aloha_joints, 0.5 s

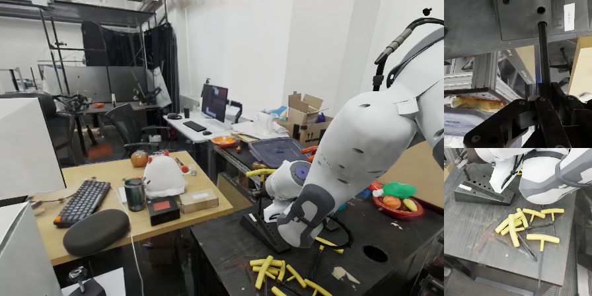R joints 47 76 -37 -106 35 200 35, 702 6 143, 65 -38 -66, 49 87 -1, 11. Camera 251 595 618, 71 -60 -36, -64 -77 1
[0.824, 1.323, -0.644, -1.853, 0.609, 3.483, 0.616, 0.12]

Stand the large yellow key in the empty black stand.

[0.821, 1.358, -0.636, -1.829, 0.623, 3.487, 0.623, 0.00]
